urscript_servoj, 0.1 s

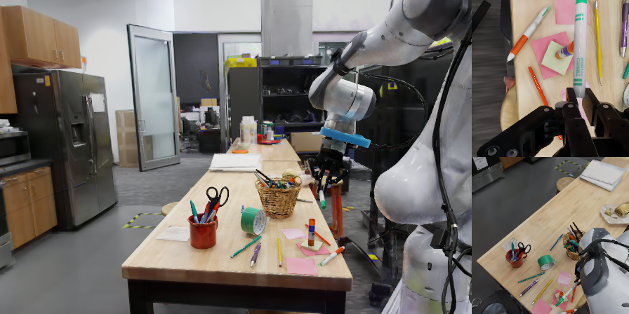R joints -34 -18 -10 -143 20 109 6, 313 -188 158, 4 44 -90, 85 46 27, 11. Camera -50 657 421, 63 -76 -18, -77 -64 -1
servoj([-0.5854, -0.3169, -0.1832, -2.5006, 0.3553, 1.8993, 0.0988])
rq_move(223)

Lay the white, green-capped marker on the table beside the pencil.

servoj([-0.7167, -0.5185, -0.1242, -2.8470, 0.3210, 2.0749, 0.5275])
rq_move(255)
